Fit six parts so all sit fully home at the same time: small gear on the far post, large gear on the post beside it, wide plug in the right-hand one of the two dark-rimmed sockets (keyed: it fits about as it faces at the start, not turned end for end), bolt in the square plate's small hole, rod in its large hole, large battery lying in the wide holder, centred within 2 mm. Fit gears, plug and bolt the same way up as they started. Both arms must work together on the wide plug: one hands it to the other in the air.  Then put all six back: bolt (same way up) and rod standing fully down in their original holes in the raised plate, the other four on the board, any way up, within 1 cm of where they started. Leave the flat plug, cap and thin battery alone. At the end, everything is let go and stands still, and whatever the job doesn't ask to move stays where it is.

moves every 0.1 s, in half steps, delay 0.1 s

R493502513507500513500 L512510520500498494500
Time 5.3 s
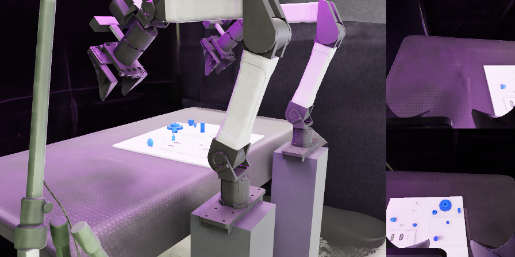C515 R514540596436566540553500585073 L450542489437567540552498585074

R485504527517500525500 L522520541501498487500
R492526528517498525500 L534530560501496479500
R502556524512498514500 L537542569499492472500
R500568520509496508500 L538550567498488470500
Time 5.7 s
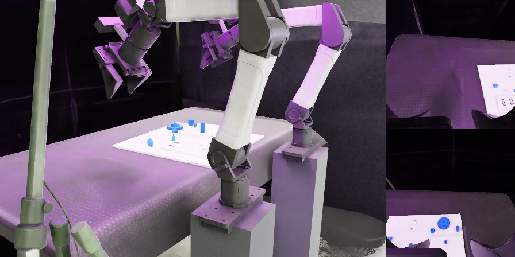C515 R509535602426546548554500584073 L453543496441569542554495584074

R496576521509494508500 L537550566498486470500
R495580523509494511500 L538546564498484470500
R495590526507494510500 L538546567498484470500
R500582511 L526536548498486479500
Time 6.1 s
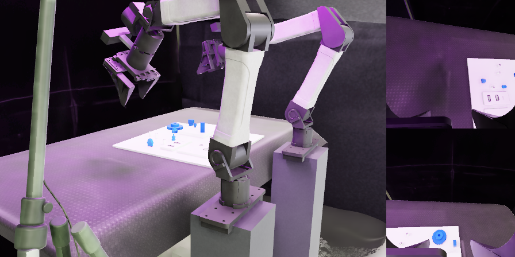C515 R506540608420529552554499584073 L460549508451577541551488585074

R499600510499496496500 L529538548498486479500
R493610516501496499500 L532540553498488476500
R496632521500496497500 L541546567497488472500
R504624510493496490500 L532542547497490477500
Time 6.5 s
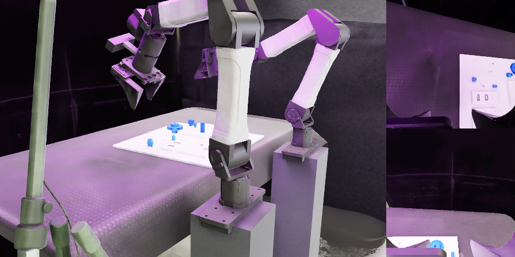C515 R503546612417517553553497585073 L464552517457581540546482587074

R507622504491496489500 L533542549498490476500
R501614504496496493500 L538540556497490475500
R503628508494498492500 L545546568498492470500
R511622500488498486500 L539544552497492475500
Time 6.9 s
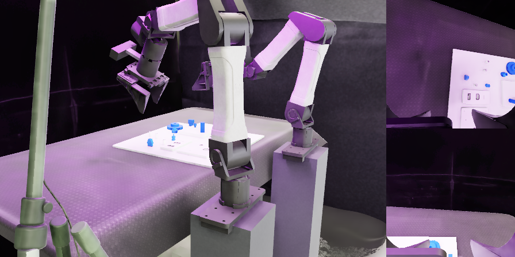C515 R501556615416512553553497585073 L468557526464585538541478588074

R515612495487498482500 L536540543497492475500
R514590494488498486500 L533534540497492477500
R511588494488498486500 L535534545498494479500
R515590493488498486500 L536536538497496480500
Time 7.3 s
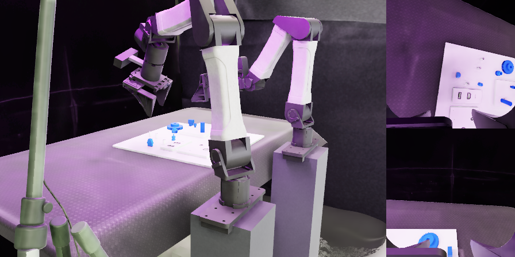C515 R500567616416515552552497585073 L472560533470588537537474589074

R517582491488498486500 L532534528495496482500
R518576490490500485500 L526530522495496485500
R517568488491500486500 L523528519495498485500
R517566488491500486500 L524528518494498486500
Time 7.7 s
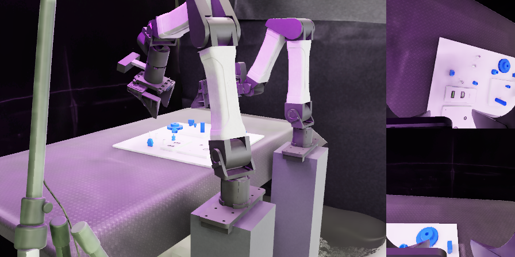C515 R500573617416518551552498585073 L475562538474589538534472590074

R518566487490500485500 L523530517494498486500
R520566488490500485500 L526530516494498486500
R518564490490500487500 L524530515494498486500
R517558488491500489500 L521526509494500489500
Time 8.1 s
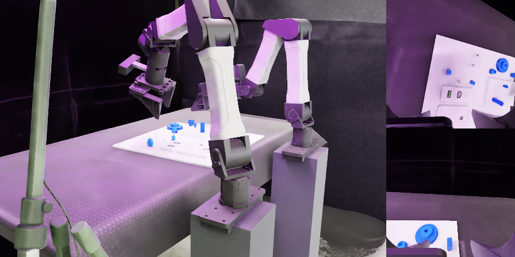C515 R500576617417520551552498585073 L476564541477590538532470590074

R518552487491500489500 L517524505494500492500
R518546487491500489500 L514522503494500492500
R518546487491500489500 L514522503494500492500
R518546487493500490500 L514522503494500492500
R518546487493500490500 L516524501493500493500
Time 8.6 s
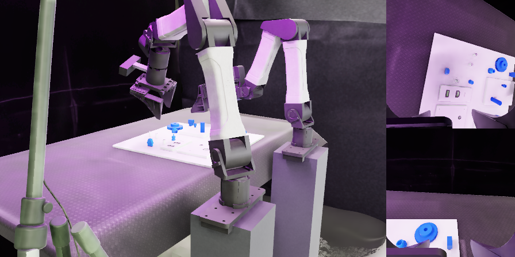C515 R500577617417521551552498585073 L477564541478590538532470590074

R517538488493500490500 L513522501493500493500
R510522496497500494500 L508512500
R506508500 L503504500
R503506500
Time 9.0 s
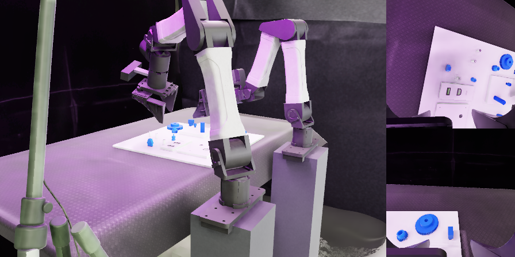C515 R502582615418526550552499586073 L479567541481592535531472591074

hold
hold
hold
hold
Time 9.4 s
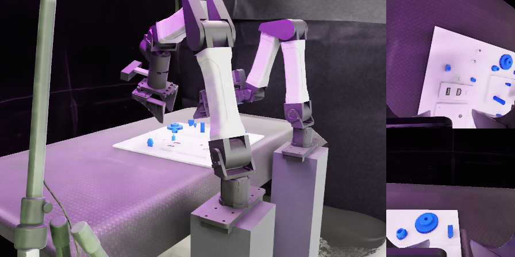C515 R502583615418526550552498586073 L478567542481592535531472591074

hold
R487502507499498499476
R475504515500496497476
R468506519500494497467
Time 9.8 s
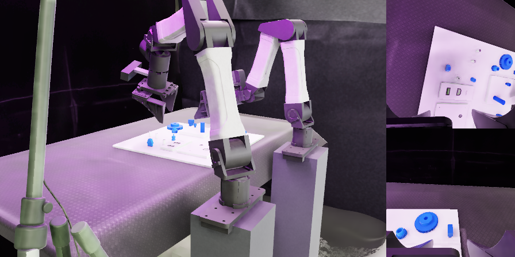C515 R502585615418529550551499586041 L479567541481592535531472591074

R464498523503494500487
R466496520501496501490
R472496518501496501507
R476492516
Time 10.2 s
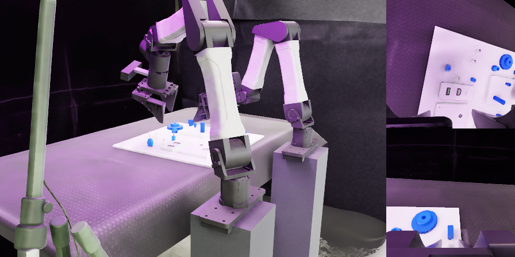C515 R499588617418530548550498587029 L479567541481592535531472591074

R479492513501498501500
R483496512
R483498512501498501500
R485498510500498500500
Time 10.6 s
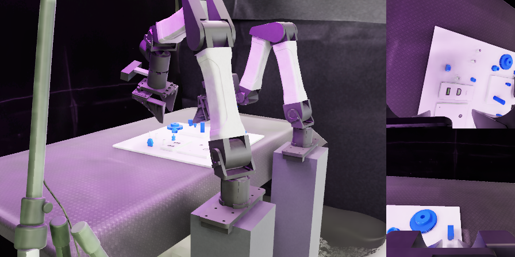C515 R499591617418533547549499587027 L479567541481592535531472591074

R483490512
R485488510
R486488509
R486488509
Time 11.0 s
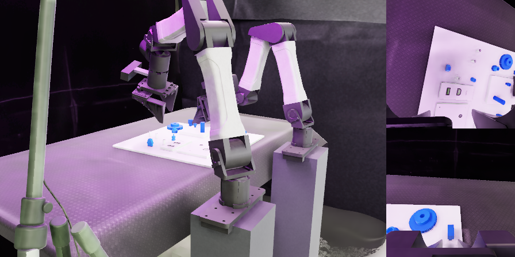C515 R498591618418533547549499587027 L479567541481592535531472591074

R486488509
R489488509
R493492504
R496496501
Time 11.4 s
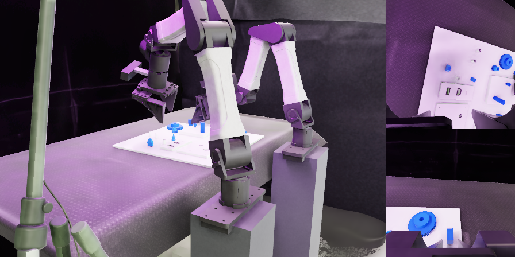C515 R497590619417532547549499587027 L479567541481592535531472591074

hold
hold
R499500501501500501473
R500500500500500500473
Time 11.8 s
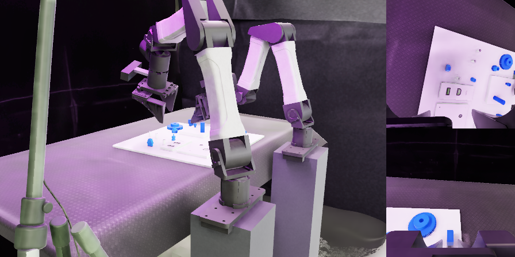C515 R497589619417532547549499587020 L479567541481592535531472591074

R500500500500500500487
R500498500501500501490
R500498500500500500490
R500498500500500500490
R501478499504500504490
R501458499507500507490
R503432486510500510490
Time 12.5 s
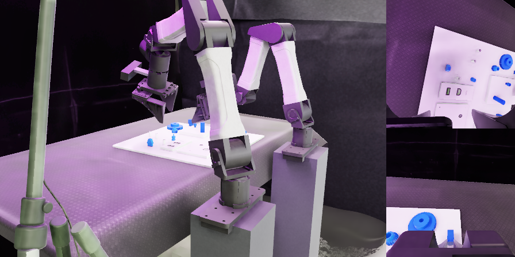C515 R497589619417532546548498587009 L479567541481592535531472591074

R502408472513498512490
R505418469513500512490
R506440448511498505490
R509460431510498501490
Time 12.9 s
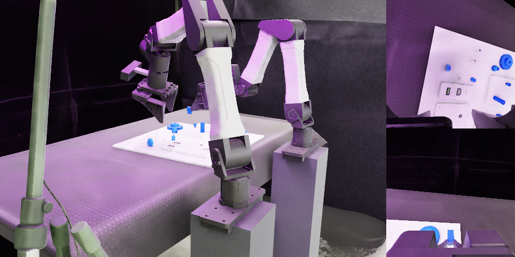C515 R495576617415522547547496588009 L479567541481592535531472591074

R507458421511496500490
R509466445510500501490
R512476445510502501490
R514490433508502497490
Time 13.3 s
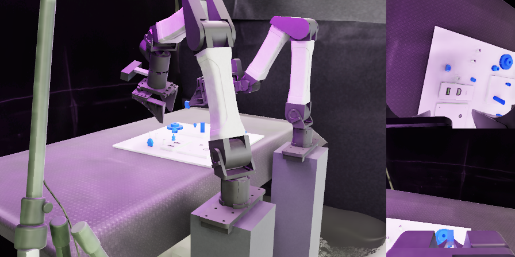C515 R494569606412518544543492590009 L479567541481592535531472591074

R511492416511498497490
R512490442510502498490
R514498445510504496490
R516504437510504496490
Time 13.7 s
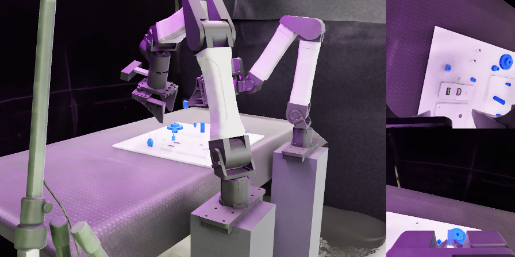C515 R493567594410517541539487591009 L479567541481592535531472591074

R514506419511500494490
R516506446510504496490
R517504450510504496490 L502502513501500501483
R519508443511504494490 L505504524501500501483
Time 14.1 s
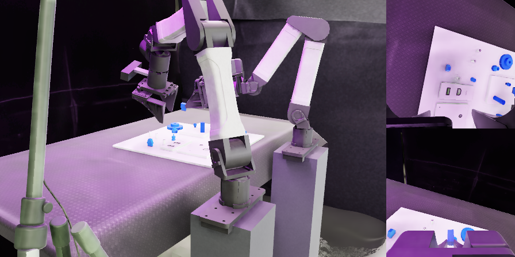C515 R491567582409516538535481592009 L479567541481592535531472591068

R517508425511502494490 L508506535500500500495
R519508449510504496490 L508512532500500500507
R519514454510506493490 L515522545497498497481
R519520452510506490490 L519526558497498497485
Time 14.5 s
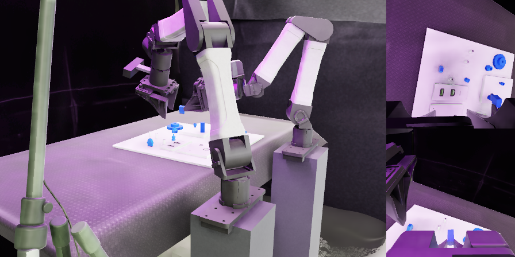C515 R490567569408516536531476592009 L480565546481591537533470590051

R517524450510504490490 L520524563499496499495
R517534477505506489490 L522522552496496499496
R516538501503508489490 L518520542496494499489
R513536507501508490490 L513518538497494500500
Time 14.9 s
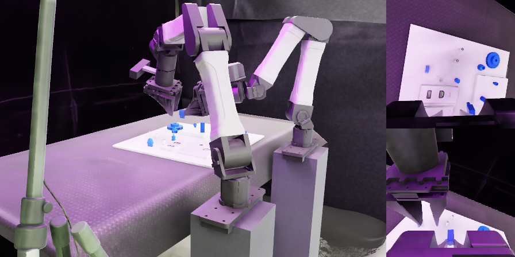C515 R491570562408519535529471591009 L484567555483591538534470589029

R511532503501504493490 L512518531497494500500
R510526501500504494490 L509520522496494499500
R511516500 L507520518496494499500
R511512500 L509520517496496499500
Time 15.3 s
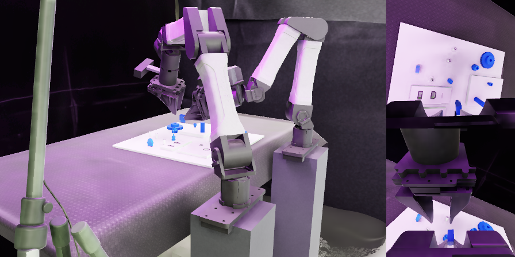C515 R491573563410522537530470591009 L486567560483591538533469589031

R511510500 L509518517
R511510500 L512518517
R511510500 L512518517
R510510498 L507520513496496501500
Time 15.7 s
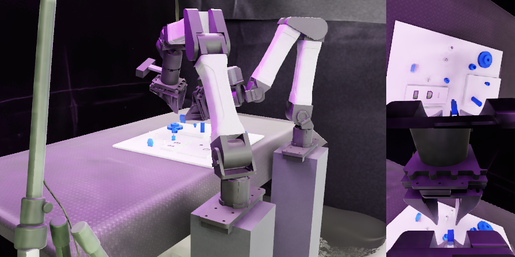C515 R491573563410522538530469590009 L488566563483591538533469589031

R510510498 L503520508496496501500
R508508500 L499522504496496501500
R504504501 L497520503496496501500
L497522503494496500500
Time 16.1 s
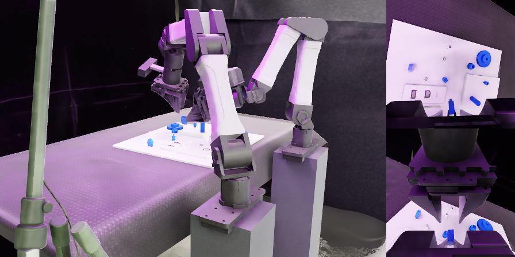C515 R492575563410523538530469590009 L488566563483591538533469589031

L499522504496496499500
L500518503
L501510501
hold
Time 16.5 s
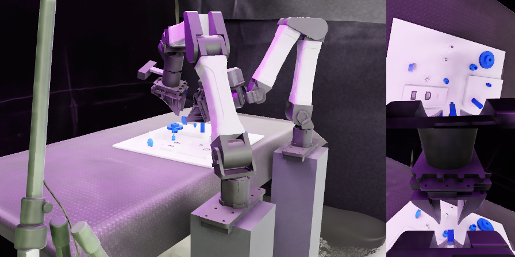C515 R492575563410523538530469590009 L488569563483592536532470590031

hold
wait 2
L506510503
L510518504500500503500
L514524505
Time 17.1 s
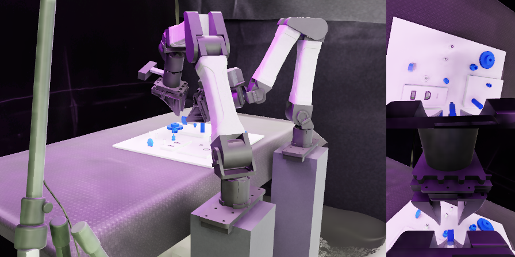C515 R492575563410523538530469590009 L488569564482591537532470590031

L516528498
L511532491
L506530494
L506530494
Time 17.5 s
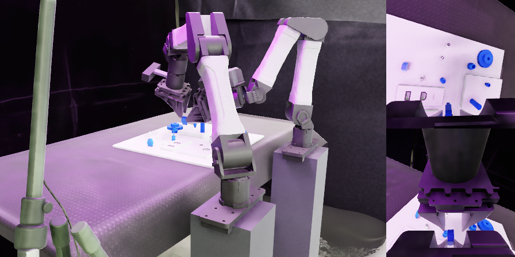C515 R492575563410523538530469590009 L490571566481591538532470590031

L508532494
L508532491496500501500
L507528490
L504520490
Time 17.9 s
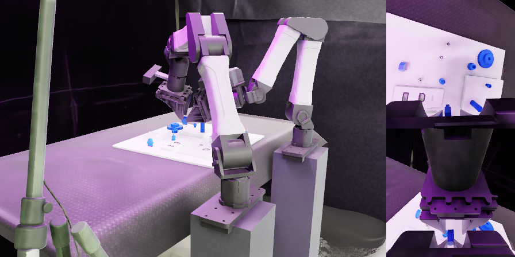C515 R492575563410523538530469590009 L491573566480590538532470590031

L501514490
L500514492
L501512493
L500504494
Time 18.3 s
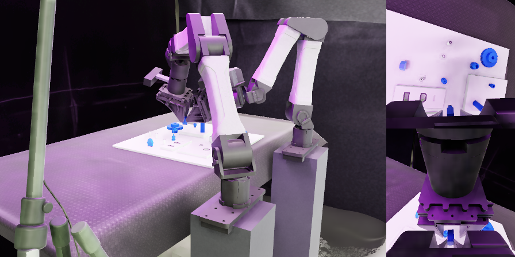C515 R492575563410523538530469590009 L491575565480591536532471590031

hold
hold
L499494501
L500494500
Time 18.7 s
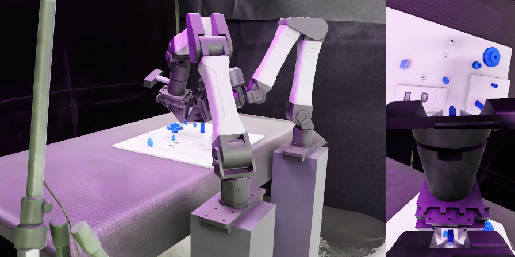C515 R492575563410523538530469590009 L492576565480591536532472590031

L499494501
L500494500
L499494501
L499494501
L500496500
L499492501
L499490501
L499488501
L499488501
L499488501
L497488503
L499490501
L499488504
L499488504
L497490506
L499494504
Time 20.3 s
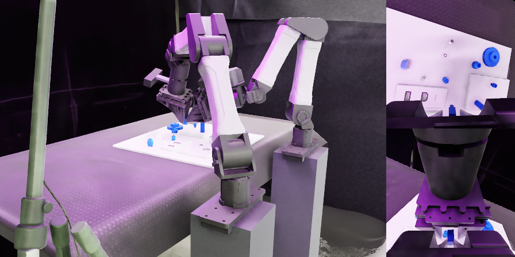C515 R492575563410523538530469590009 L492575565480591536532472590031

L499496501
hold
hold
hold
L500498500500500500469
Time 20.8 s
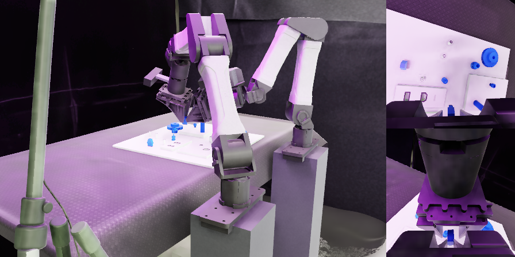C515 R492575563410523538530469590009 L491575565480591536532471590031

L500500500500500500469
L500500500500500500483
L500500500500500500491
L500500500500500500491
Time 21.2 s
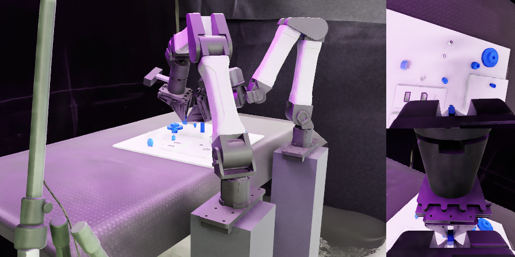C515 R493575563411523538531469590009 L491575565480591536532471590010

L500500500500500500491
R499500499500500500518
R501500499500500500518
R500500500500500500517
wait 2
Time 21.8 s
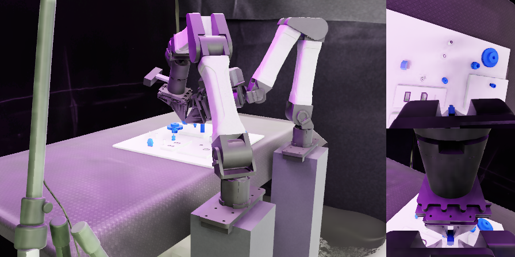C515 R493575563411523538531469590028 L491575565480591536532471590010

hold
R523494494491504492504
R544488489483508486500
R552470495471514486508 L493500487503508503491
R545454505464520491505 L484500476509514505491
R529446531459524494508 L476512452510526510491
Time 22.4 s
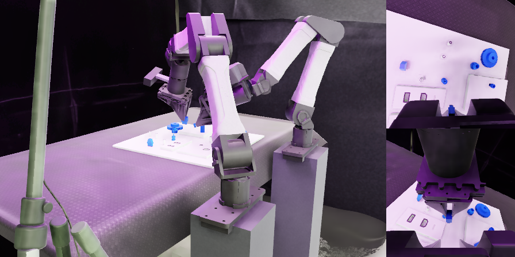C515 R503577562417541538528470591035 L491575566479590538534470589010

R514440549459526497505 L468524430506532511491
R501450565460522495508 L472542434499532510491
R494460567463514495500 L485556447494528506491
R487466560469508495500 L496560460493524502491
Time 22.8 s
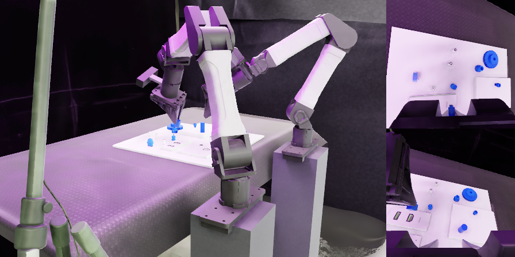C515 R510571574430557543542485589045 L484578558478586546546468583010

R483476553473504493500 L507552470490518499491
R480486544479500493500 L510540481491514497491
R481488540483498495500 L507536487494510497491
R484490534489498495500 L505542489493506496491
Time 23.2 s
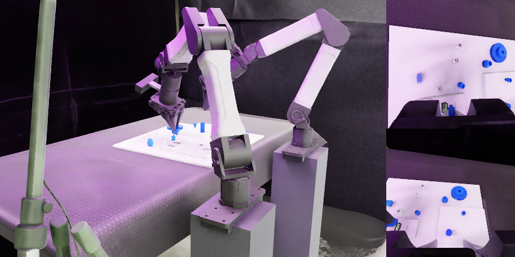C515 R510569583434564540547494588045 L484581556480587545551470580010

R485490530491496495500 L507544487491504495491
R485490527493496496500 L507546484491504495491
R486490526496498496500 L507544484491504495491
R486490523 L507546484490504493491
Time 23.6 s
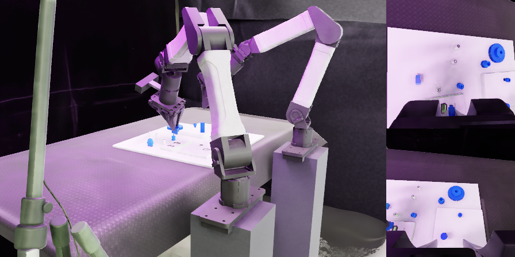C515 R509568587436568536548498588045 L484581557480586546552469580010

R488492521497498497500 L508546483490504493491
R491492524 L508546483489504495491
R489492526499500496500 L505542483490504496491
R489492520 L504528487494502497491
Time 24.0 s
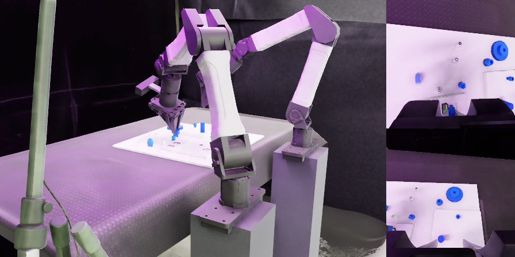C515 R509568590437569535548499588045 L485584556482588544552470580010

R489494514 L501512496
R492494511
R493494513
R493494513
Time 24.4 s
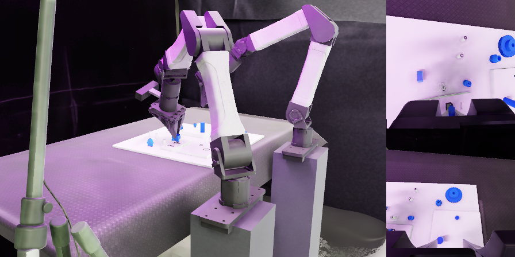C515 R508568590437570535548499588045 L485587554483589543553472580010

R493494513
R495496509
R496498504
hold
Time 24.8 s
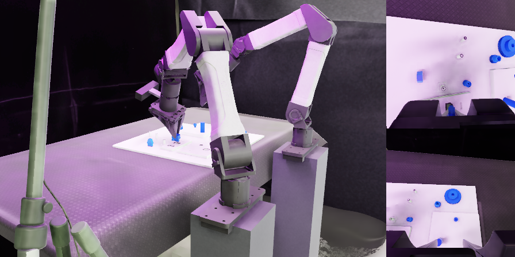C515 R507567592438570535548499588045 L485587554483589543553471580010

hold
hold
hold
L500504500
L499510499
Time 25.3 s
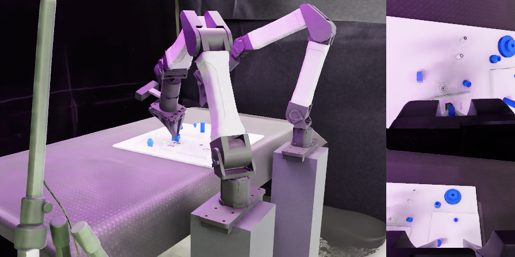C515 R507567592438570535547499588045 L485587555483588543553471580010

L500516497
L501522493
L504520487
L505518483
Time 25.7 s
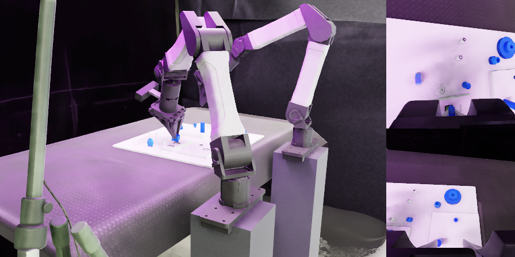C515 R507567592438570535547499588045 L485588555482588545553470580010

L505514480
L508514474
L509514476493500499491
L508514477491500497491
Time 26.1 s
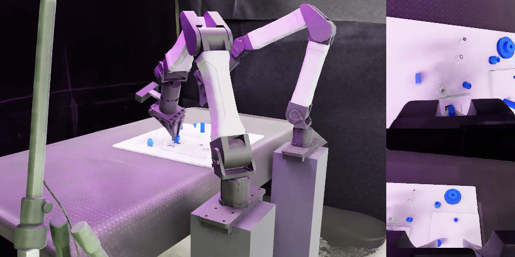C515 R507567592438570535547499588045 L485588555482587546553469579010

L507514479491500497491
L507514479493500499491
L507514479493500499491
L508514477490500499491
L507512481493500499491
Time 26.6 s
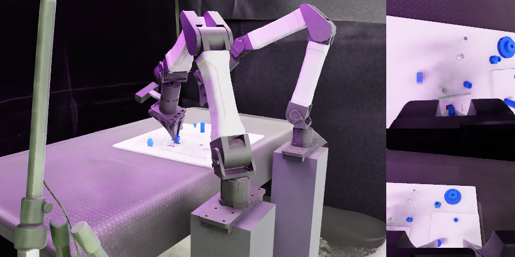C515 R507567592438570535547499588045 L485588554482587546553469579010

L505510483493500499491
L507510484493500499491
L504510487494500500491
L503508489
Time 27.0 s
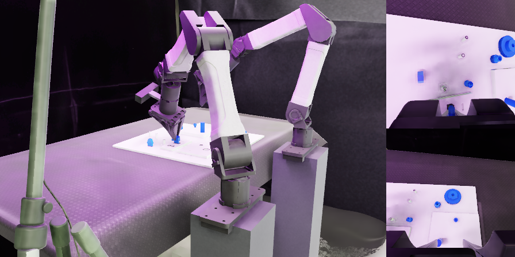C515 R507567592438570535547499588045 L485588554483587546553469579010

L500508492
L500504494
L500504494
L500504494
L499504496
L499504496
L499504496
L499504496
L499504496
L499504496
L499504496
L499506499483500500491
L497506503467500499491
